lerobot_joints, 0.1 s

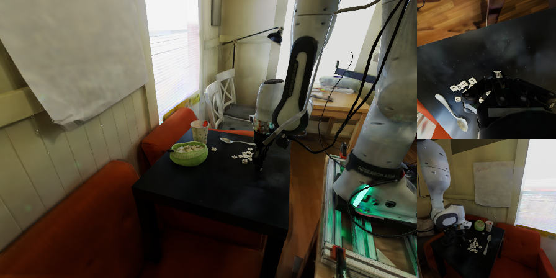R joints -12 16 1 -165 -9 182 4, 328 -49 17, 1 0 -100, 9 100 0, 17. Camera 181 659 518, 42 -78 -47, -88 -48 0
{"j1.pos": -11.5, "j2.pos": 15.6, "j3.pos": 0.9, "j4.pos": -165.3, "j5.pos": -8.8, "j6.pos": 182.0, "j7.pos": 3.8, "grip.pos": 20}

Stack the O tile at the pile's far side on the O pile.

{"j1.pos": -18.4, "j2.pos": 11.3, "j3.pos": 7.4, "j4.pos": -161.7, "j5.pos": -7.9, "j6.pos": 173.4, "j7.pos": 0.9, "grip.pos": 0}
